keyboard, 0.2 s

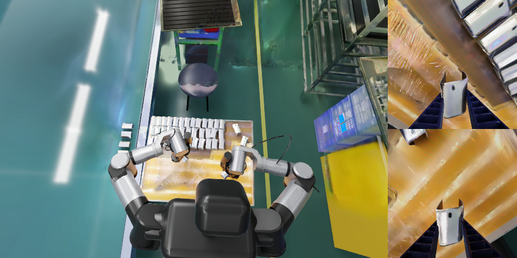R 181 1234 180, 0 100 -1, 68 0 -73, 35. L -74 1235 274, 0 100 0, 63 1 78, 35. Camera 1319, -1 94 34, 100 1 0

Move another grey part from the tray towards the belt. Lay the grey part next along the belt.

R> a6 s1 e1 x11 L> a12 s1 q1 x11
